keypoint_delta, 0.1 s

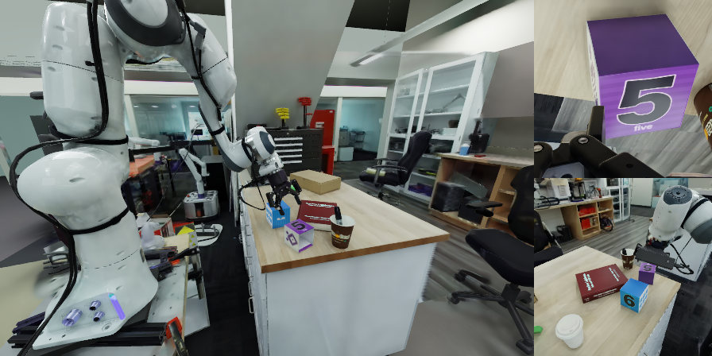R 91 321 640, 39 89 -22, 80 -22 55, 88. Camera 455, -1 28 96, 100 2 0

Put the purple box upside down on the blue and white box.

R500522499491498489499504497
